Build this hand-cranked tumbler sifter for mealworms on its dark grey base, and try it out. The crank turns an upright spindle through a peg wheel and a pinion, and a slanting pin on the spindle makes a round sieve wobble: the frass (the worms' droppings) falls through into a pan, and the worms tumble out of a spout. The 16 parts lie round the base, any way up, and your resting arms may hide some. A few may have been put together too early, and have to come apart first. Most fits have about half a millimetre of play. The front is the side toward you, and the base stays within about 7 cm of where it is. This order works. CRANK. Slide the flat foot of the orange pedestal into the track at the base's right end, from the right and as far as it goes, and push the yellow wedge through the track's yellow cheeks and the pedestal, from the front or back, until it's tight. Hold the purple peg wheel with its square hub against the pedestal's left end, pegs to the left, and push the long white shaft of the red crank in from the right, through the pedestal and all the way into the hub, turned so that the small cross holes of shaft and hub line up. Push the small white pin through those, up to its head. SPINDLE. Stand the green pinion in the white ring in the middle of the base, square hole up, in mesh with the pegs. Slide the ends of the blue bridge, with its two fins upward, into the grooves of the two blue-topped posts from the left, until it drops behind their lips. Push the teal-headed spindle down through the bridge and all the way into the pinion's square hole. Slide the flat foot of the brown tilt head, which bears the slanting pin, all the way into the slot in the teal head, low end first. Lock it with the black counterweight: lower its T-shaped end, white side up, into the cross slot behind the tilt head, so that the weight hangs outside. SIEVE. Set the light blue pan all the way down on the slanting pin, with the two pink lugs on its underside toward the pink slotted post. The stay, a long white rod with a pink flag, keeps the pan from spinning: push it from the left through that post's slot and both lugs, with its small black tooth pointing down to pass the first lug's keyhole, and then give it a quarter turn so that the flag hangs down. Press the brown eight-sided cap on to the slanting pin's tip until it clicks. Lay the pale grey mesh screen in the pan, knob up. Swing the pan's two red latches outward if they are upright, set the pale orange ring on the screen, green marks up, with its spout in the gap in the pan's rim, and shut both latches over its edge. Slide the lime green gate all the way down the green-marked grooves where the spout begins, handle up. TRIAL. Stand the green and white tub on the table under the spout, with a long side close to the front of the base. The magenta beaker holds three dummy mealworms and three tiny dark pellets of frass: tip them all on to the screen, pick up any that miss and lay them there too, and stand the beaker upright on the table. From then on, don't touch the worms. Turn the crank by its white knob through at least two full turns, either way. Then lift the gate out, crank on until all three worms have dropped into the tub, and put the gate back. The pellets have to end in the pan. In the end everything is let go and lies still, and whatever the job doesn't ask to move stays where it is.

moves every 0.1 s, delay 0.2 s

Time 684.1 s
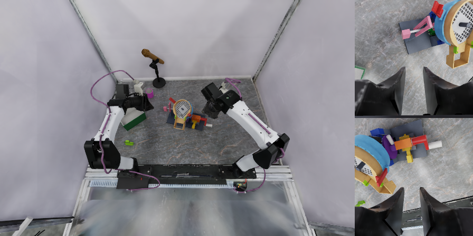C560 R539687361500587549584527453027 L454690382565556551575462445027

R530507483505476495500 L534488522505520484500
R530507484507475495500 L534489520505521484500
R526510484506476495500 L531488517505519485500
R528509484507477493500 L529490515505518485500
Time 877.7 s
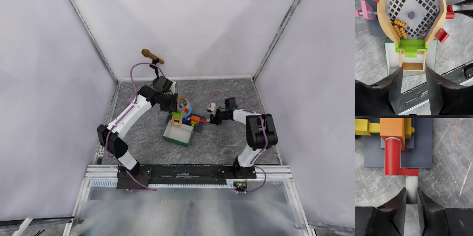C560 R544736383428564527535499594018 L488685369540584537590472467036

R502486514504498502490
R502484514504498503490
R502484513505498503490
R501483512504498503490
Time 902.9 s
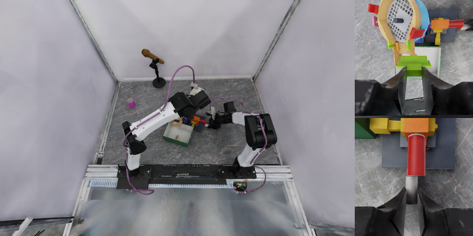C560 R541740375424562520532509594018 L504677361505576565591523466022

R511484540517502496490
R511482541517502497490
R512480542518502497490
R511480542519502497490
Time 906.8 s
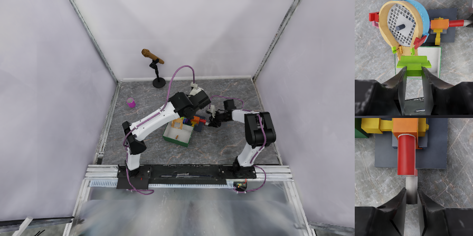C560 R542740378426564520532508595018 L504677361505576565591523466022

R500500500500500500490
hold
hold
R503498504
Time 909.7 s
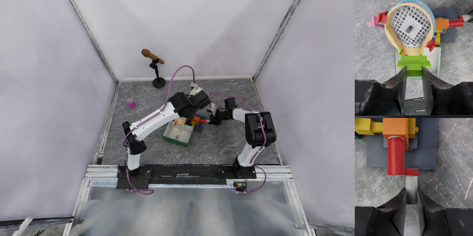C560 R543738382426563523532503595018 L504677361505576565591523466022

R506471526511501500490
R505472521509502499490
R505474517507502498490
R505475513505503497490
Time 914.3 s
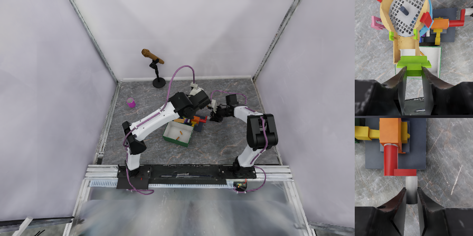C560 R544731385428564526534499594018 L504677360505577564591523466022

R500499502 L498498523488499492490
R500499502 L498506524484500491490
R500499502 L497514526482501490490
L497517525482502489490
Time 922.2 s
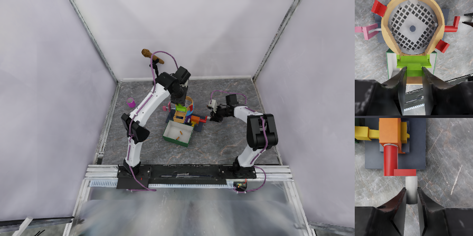C560 R544731385428564527534499594018 L498683378522590538595489470022

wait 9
L499499500500500499490
L498500500499500499490
L498500500
L498500500500500500490
hold
hold
hold
hold
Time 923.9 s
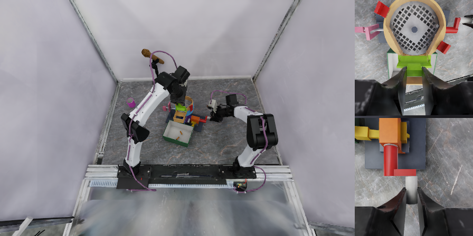C560 R544731385428564527534499594018 L497682379522590538595489471022

L500502499
L500503499
L501503500
L501502500
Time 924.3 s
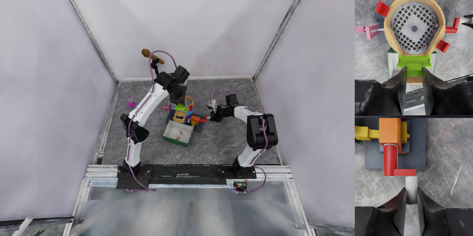C560 R544731385428564527534499594018 L497682379522590538595489471022

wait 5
L502501500
L502502499
L502504499
L502504499
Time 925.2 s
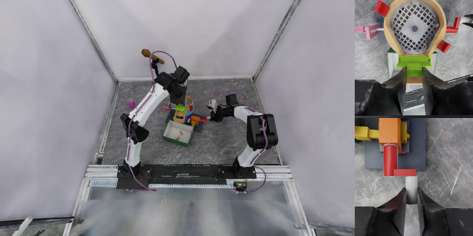C560 R544731385428564527534499594018 L497682379522590538595489471022

L503503499
L503501499500501500490
L503500499
L503500499
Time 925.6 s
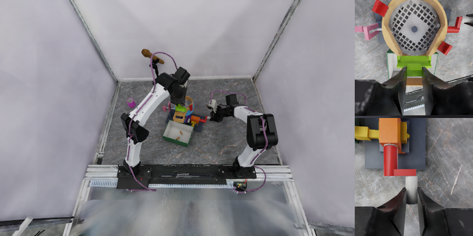C560 R544731385428564527534499594018 L497684379522590537595489471022

L503500499
L503499499
L503500499
L502500499
L502499499
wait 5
L501502500
L501506499
L500506499
L500509499
L500509499
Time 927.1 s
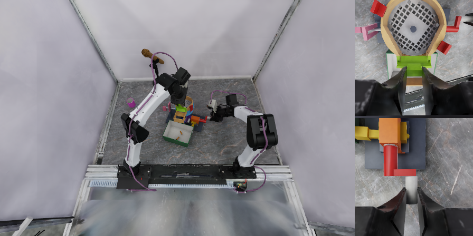C560 R544731385428564527534499594018 L498685378522590537595489470022

L500506499
L500506499
L500506499
L499505499
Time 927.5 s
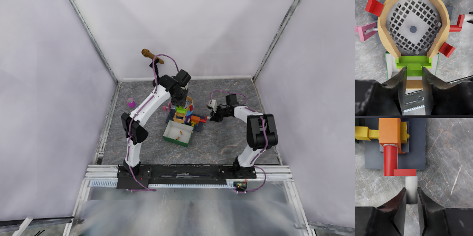C560 R544731385428564527534499594018 L498688378521591536595490470022

L500506499
L500507499
L500506499
L500504499
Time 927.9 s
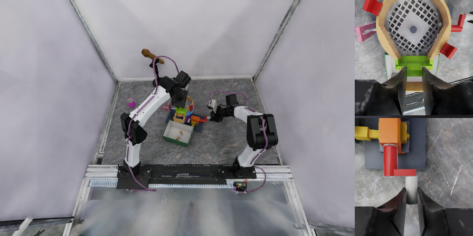C560 R544731385428564527534499594018 L498690378521591536595490470022

L500503500
L499503500
L499503500
L499503500
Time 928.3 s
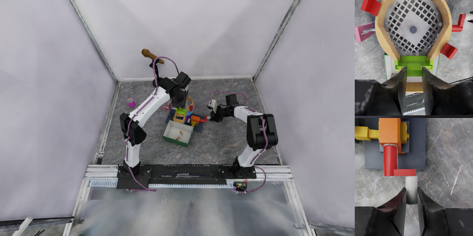C560 R544731385428564527534499594018 L498690377522590537595490469022

L500503500
L500502500
L500502500
L500502500
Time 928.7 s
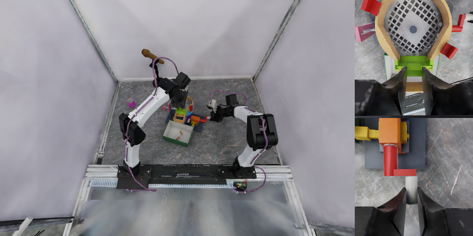C560 R544731385428564527534499594018 L498690377522590537595489469022

L500502500
L500502500
L500502500
L500502500
L500502500
L500502500
L500502500
L500500500
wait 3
L499498501501500500490
L498497502
L498497502
L498497502
L499499501
L500500500500500500490
L500500500500500500531
L500500500500500500531
L500500500500500500526
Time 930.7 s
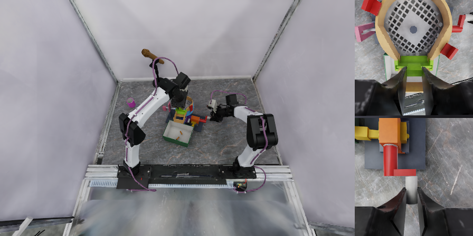C560 R544731385428564527534499594018 L498690377522590538595489470024

hold
L498501499
L498501499
L498501499
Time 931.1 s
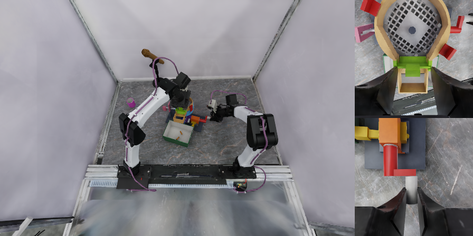C560 R544731385428564527534499594018 L499690377523590538595489470052

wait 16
L498488497
L496477495502500499500
L494469492
L492463490
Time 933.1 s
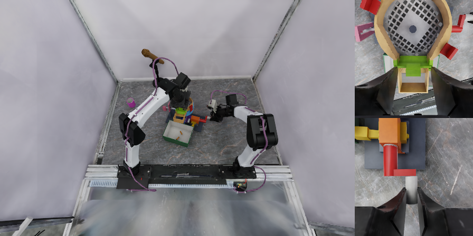C560 R544731385428564527534499594018 L498690377522590537595489470052

L491465487502500501500
L490469485
R500499501500500501540 L491475485
R500499501500500501540 L492480486499499503500
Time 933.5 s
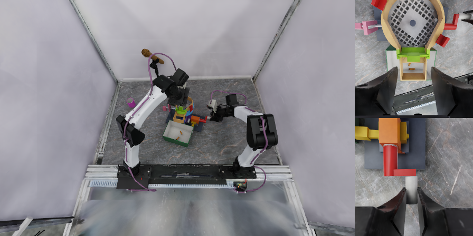C560 R544731385428564527534499594018 L497681375524589540595488470052

R500499500500499501539 L489487488498502503518
R498504487494498502507 L487494490498504502518
R497506484493498502500 L480500487499509503513
R497506483492498502500 L474498483501513502500
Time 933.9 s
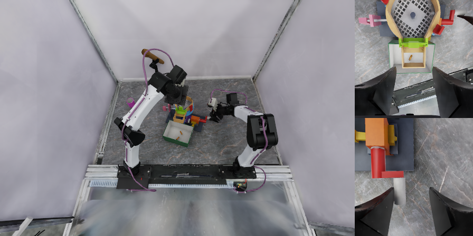C560 R545729390430563533536492593058 L494674372524588540594488469063

R497506483492498502500 L467495479503516501500
R497506484493498502500 L466492480506519499500
R497505486494498502500 L474494485506518499500
R498504489496499501500 L476499485506519499500
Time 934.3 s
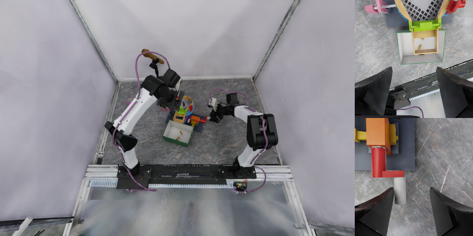C560 R545730389430564531536493593060 L484674365524590537591492460070

R498503492497499501500 L479503486506519500500
R499503495 L478508485505518501500
R500502496 L481505487505517500500
R500502498 L486503491505515499500
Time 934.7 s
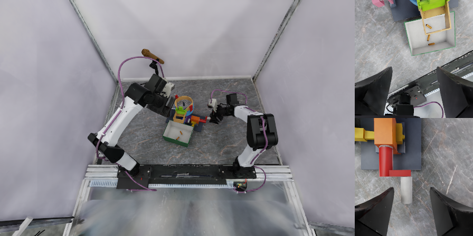C560 R545730386428564528535498594060 L473673357530588538584495445070

R500502498 L491504494504513499500
R500502499 L495505496502511500500
R500502499 L499505499501509500500
L500505500501507500500
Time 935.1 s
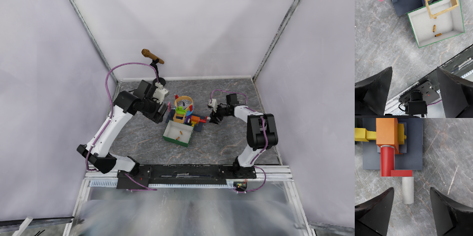C560 R544731386428564528534498594060 L466673351534586538576498436070

L499505500501506499500
L499505499501506499500
L499503500501506499500
L503505502499504499500
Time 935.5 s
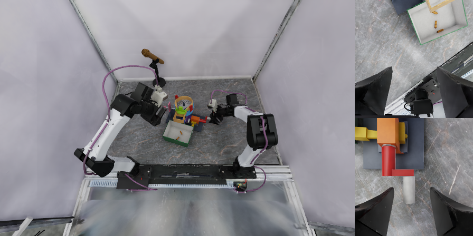C560 R545731385428564527534499594060 L464674349535585538573501431070

L507507504497502500500
L508508505496501500500
L508507505497501499500
L507507506497501499500
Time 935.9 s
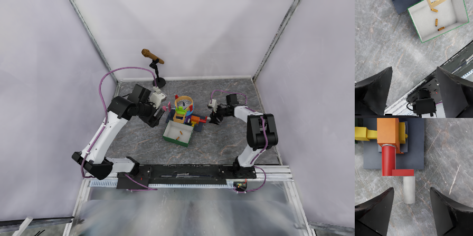C560 R545731385428564527534499594060 L462673348537585539571502429070

L508507505497501500500
L508506505497501499500
L508506505497501499500
L507506506497501499500
L506505504
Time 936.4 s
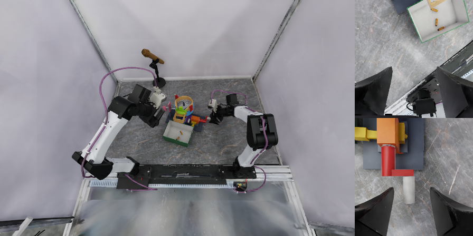C560 R545731386428564527534498594060 L462674348537585538571501429070

L503502502
hold
hold
hold
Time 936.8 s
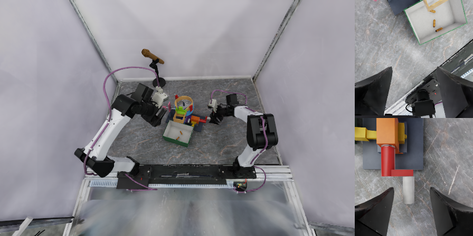C560 R544731386428564528534498594060 L464676350538586535570499428070

L499499500
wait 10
R503497499
R506494499501499501500
R511489497
R516484495
R519477492501499501500
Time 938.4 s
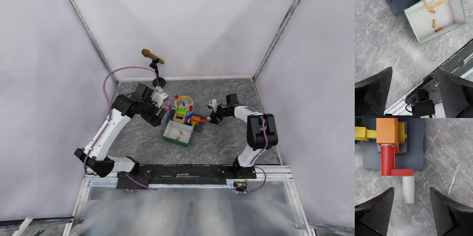C560 R545731386428564528534498594060 L464676350538586535570499428070

R520468491502499501500
R521460490502501500500
R522456491503504498500
R520456488500508497500
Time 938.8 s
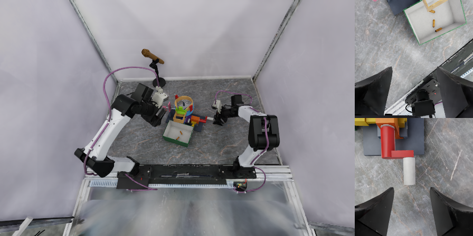C560 R552730383430566527536501593060 L464676350538586535570499428070

R518459484496513495500
R515465478493517493500
R514471473490521492500
R515472473491524492500
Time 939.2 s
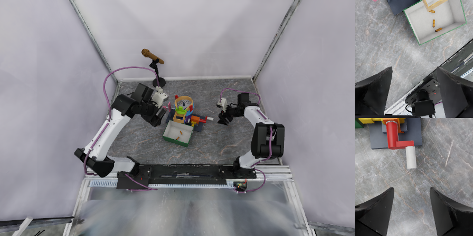C560 R558721379434568532543500590060 L464676350538586535570499428070

R517474472491527493500
R516477472491528494500
R516479471491530495500
R516480472492530496500
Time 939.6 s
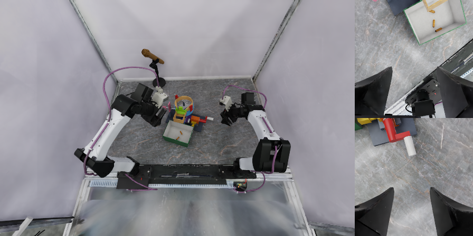C560 R564711373447573542561499579060 L464676350538586535570499428070

R516481472494531497500
R517480473496531498500
R517479475498532499500
R517475477500532500500
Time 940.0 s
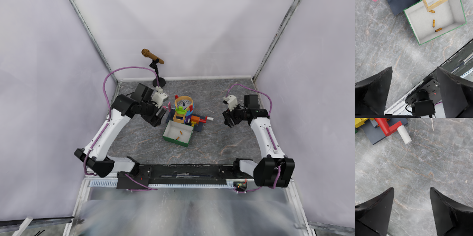C560 R569704366462577552579498561060 L464676350538586535570499428070

R517473479502531501500
R517473479503531502500
R517472481505530503500
R515473483506527503500
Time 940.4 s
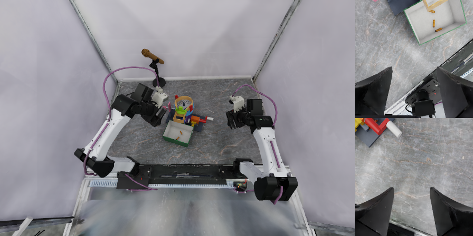C560 R574698358477576561592498538060 L464676350538586535570499428070

R514474486506524503500
R511477490506520503500
R509479493505516502500
R507481496505511501500
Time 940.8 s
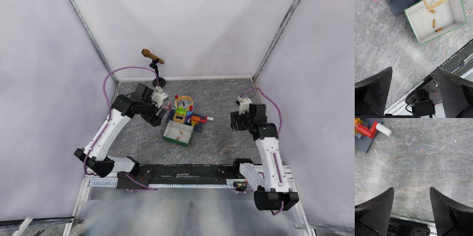C560 R577693352489573567599499517060 L464676350538586535570499428070

R506482499505508500500
R505483501505505499500
R504484502505504499500
R504483502505503499500
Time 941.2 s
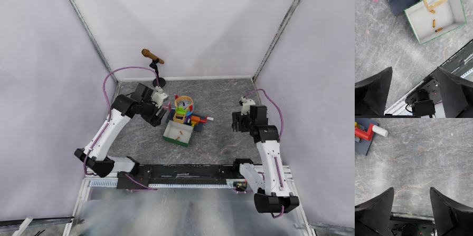C560 R579692350494573568600501508060 L464676350538586535570499428070

R503483502505503499500
R503485502505503500500
R502491501503502500500
R501497500
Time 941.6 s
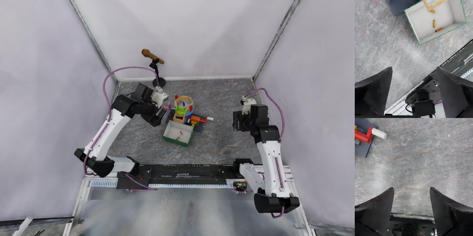C560 R579690350496572570600500506060 L464676350538586535570499428070

hold
hold
hold
hold
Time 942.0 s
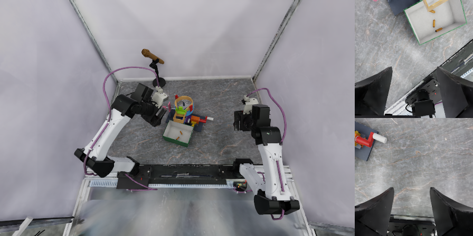C560 R580687350497569572600500505060 L464676350538586535570499428070

R495509502500496500460
R490516503500492500460
R481525507502487501460
R474534510503483502484
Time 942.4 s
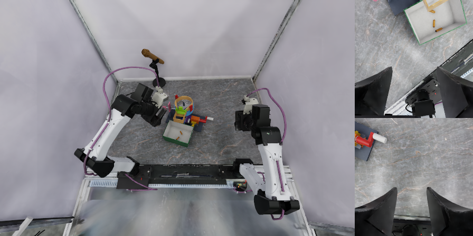C560 R579687350496569572600500505036 L464676350538586535570499428070

R469538514505479503489
R466537517506478504500
R468530518508479503500
R466529518508478504500
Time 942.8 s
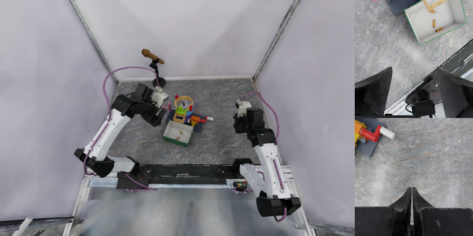C560 R573697352486569571599502517002 L464676350538586535570499428070

R465530518509478504500
R466532516508478504500
R463534513508477504500
R461532512510476505500
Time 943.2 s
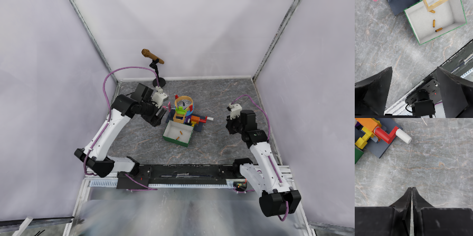C560 R565706356472566570594505534002 L464676350538586535570499428070

R464527511511478505500
R463527508511477505500
R462526506513476505500
R466522504512478505500
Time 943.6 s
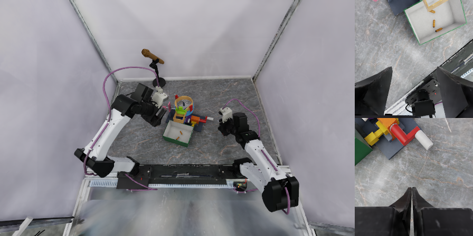C560 R555718359457563565586507550002 L464675350538586535570499428070

R465523499513477506500
R463522497514476507500
R469517496512480506500
R469517493511480506500
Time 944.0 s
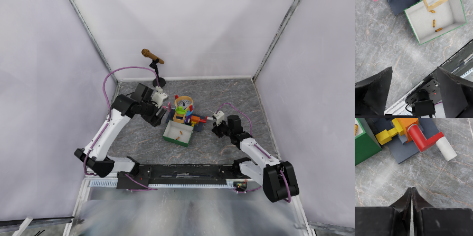C560 R546727361444558559576507565002 L464675350538586535570499428070

R469512493513480506500
R466514492513480507500
R466516490510482506500
R468506500511487506500
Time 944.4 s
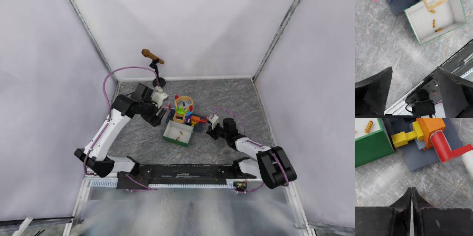C560 R537734360433553552564506576002 L464675350538586535570499428070

R471495509512492506500
R475490513511495505500
R482488513510498504500
R484488514508499504500
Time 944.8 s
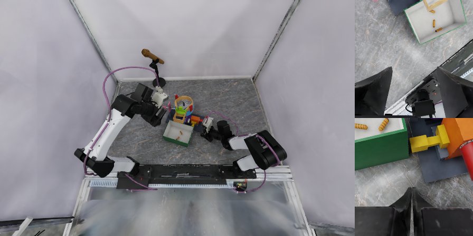C560 R528739359426549546555505584002 L464675350538586535570499428070

R486491512507499503500
R487495509505499503500
R487497506504499502500
R490495505503499502500
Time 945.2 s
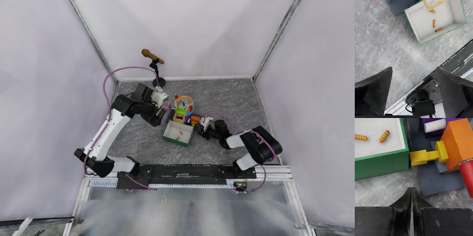C560 R524738362425546547554502584002 L464675350538586535570499428070

R490495505503500502500
R489495506503500503500
R491497503503499502500
R493496502502499502500
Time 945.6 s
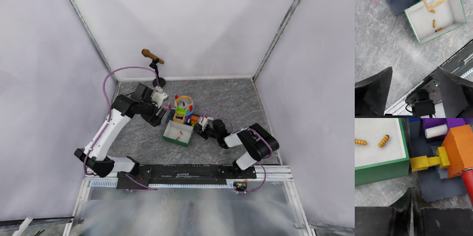C560 R521738364425545548554501584002 L464675350538586535570499428070

R496493501503499502500
R496492501503499502500
R496492501503499502500
R496492501503499502500
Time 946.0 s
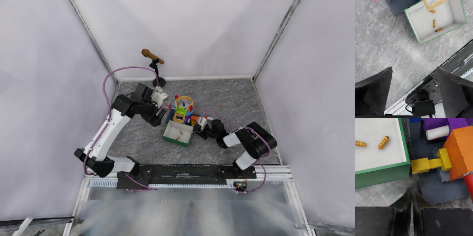C560 R520739364425546548554501584002 L464675350538586535570499428070

R496492500503499502500
R496492500503499502500
R496492501503499502500
R498493501503499502500
R499495501
R499497500
hold
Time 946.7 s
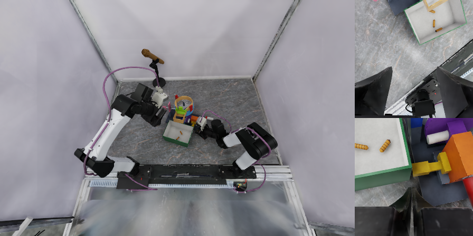C560 R520738364424544548554500584002 L464675350538586535570499428070

R501501498
R501502498
R501502498
R501502498
R501502498
R501502498
R501502498
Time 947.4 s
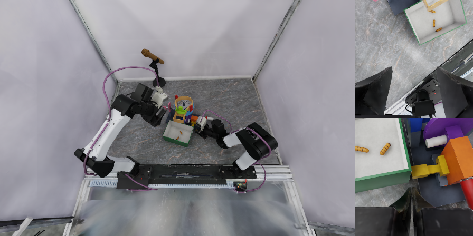C560 R519737365423542548553500585002 L464675350538586535570499428070

R501502498
R501502499
R501502499
R501502499
R501502499
R501502499
R501502499
R501502498
R498501499
R495500499
R493500500
R490500501
R490500504
R490500507
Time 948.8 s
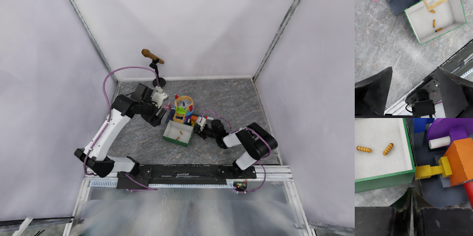C560 R518737364423542547552500586002 L464675350538586535570499428070

R489500510
R488499511
R490498511
R492497511500503501500
